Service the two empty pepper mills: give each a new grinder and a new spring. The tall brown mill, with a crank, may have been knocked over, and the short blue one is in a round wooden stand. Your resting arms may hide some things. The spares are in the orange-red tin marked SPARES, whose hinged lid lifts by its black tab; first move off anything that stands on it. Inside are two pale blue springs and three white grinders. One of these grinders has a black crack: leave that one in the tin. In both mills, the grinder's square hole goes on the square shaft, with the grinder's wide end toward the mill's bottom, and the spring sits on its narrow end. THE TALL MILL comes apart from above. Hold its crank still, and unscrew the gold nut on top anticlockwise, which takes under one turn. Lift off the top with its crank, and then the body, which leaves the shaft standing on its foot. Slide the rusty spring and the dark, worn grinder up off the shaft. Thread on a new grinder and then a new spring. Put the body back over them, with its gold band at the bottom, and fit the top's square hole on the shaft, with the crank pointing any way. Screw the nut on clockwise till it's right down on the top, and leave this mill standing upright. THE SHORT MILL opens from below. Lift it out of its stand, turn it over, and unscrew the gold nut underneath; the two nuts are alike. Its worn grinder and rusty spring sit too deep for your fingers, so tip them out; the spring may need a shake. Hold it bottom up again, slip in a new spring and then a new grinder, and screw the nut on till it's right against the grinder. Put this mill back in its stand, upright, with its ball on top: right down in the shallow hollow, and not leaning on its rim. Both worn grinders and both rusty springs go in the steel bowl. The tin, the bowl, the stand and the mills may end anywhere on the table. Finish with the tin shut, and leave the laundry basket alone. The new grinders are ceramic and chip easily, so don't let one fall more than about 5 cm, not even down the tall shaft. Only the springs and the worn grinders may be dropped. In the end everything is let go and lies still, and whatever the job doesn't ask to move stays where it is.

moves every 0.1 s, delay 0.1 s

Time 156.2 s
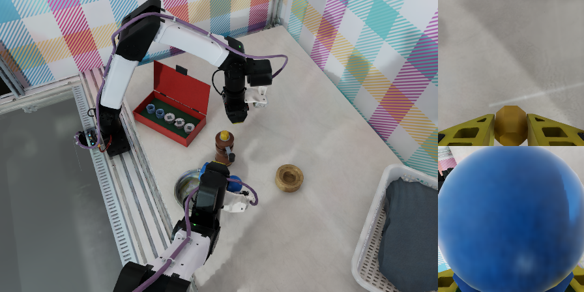C556 R499693355508549587475585454050 L515709414507600499518498402022

L486523504501501507500
L486521504501501507500
L485519504501501507500
L485519504500501507500
L484519504500501508500
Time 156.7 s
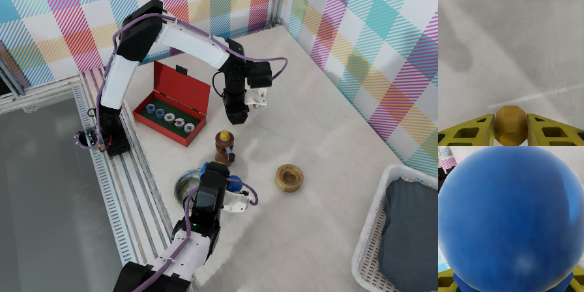C556 R499693355508549587475585454050 L515711414507600499518498402022

L484518504500501508500
L486516503500501507500
L490510502501501505500
L495503500
L497501500
